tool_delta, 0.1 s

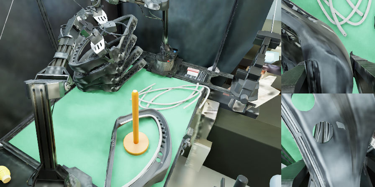R -212 422 987, -9 97 22, -43 -24 87, 53. L -138 448 728, 52 83 20, 33 2 -94, 47. Camera 723, 0 68 73, 100 -1 0

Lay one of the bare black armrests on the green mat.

R500500500501500500523 L500499498501500500455
